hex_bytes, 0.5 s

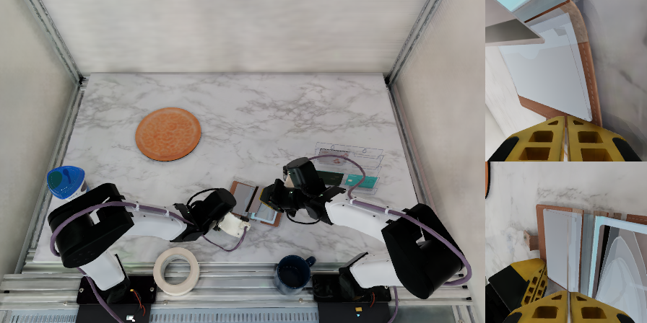R 69 889 399, -65 70 29, 68 71 -20, 1. L -35 932 403, 32 73 61, -45 68 -57, 0. Camera 944, 1 86 51, 100 -1 0

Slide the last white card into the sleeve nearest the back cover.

7EA81D7EC800800800FFF800800800800800800FFF
